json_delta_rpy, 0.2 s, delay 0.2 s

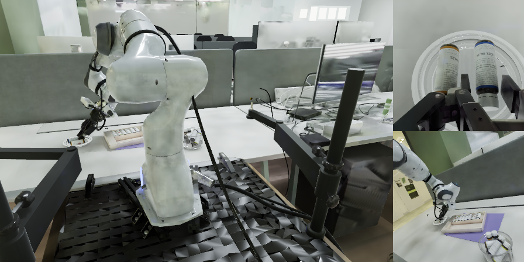R 641 309 28, -20 70 -69, 96 26 -1, 32. Camera -618 106 525, 88 -29 -38, -31 -95 0

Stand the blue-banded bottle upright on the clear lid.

{"arm": {"position": {"x": -0.5, "y": -0.1, "z": 0.0}}}
